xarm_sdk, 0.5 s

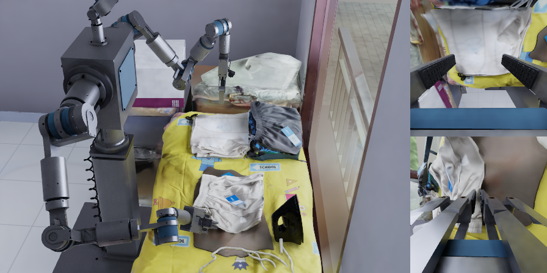R 437 -265 38, 36 61 -70, -11 -72 -69, 9. L 410 403 186, -2 -1 -100, 2 -100 1, 93. Camera 548 -1557 1318, -9 82 -56, 99 11 0
right.set_servo_cartesian([437.2, -265.0, 37.9, -135.7, -10.8, -19.4])
right.set_gripper_position(78)
left.set_servo_cartesian([409.9, 403.0, 186.4, 179.3, 1.0, 1.2])
left.set_gripper_position(843)

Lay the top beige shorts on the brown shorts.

right.set_servo_cartesian([436.9, -266.3, 37.1, -136.0, -10.9, -19.5])
right.set_gripper_position(471)
left.set_servo_cartesian([409.8, 403.1, 186.3, 179.2, 0.9, 1.1])
